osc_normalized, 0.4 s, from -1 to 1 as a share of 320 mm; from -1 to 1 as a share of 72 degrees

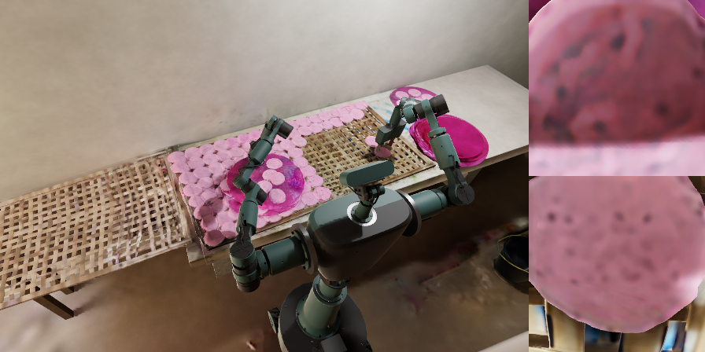R 468 -522 59, -1 1 -100, 17 -99 -1, 79. L 599 136 98, 26 17 -95, 54 -84 0, 66. Camera -396 481 1182, 61 -23 -76, -36 -93 0

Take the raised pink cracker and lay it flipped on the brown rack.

[-0.001, 0.001, 0.034, 0.000, 0.000, 0.000, -0.85, -0.002, 0.004, 0.030, 0.008, -0.021, -0.002, -0.46]
